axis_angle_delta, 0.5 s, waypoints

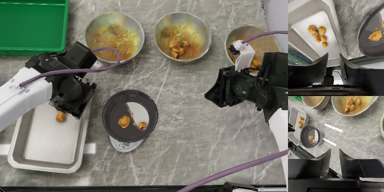R 292 -260 161, 54 49 -69, 39 -87 -32, 29. L 256 128 94, 13 -6 -99, -44 -90 0, 39. Camera 3 -10 848, 37 -8 -93, -2 -100 8

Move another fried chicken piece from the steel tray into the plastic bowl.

right position: 0.0 0.0 0.0; rotation: -0.38 0.78 -0.50 0.1; gripper: 3.0
left position: 0.7 5.0 -2.6; rotation: -0.09 -0.13 0.99 2.7; gripper: 4.0
